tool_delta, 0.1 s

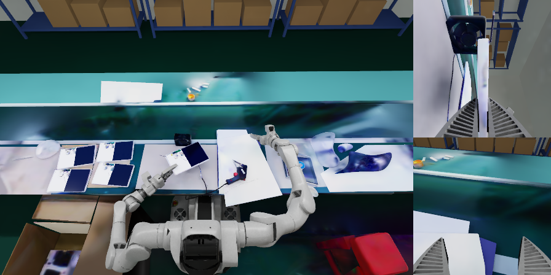R 359 1240 887, -16 65 74, 98 0 22, 119. L -207 1254 640, 72 2 70, 2 -100 1, 14. Camera 1360, -1 82 57, 100 1 0

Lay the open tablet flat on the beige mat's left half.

R500500500500500500501 L537491446502505500486
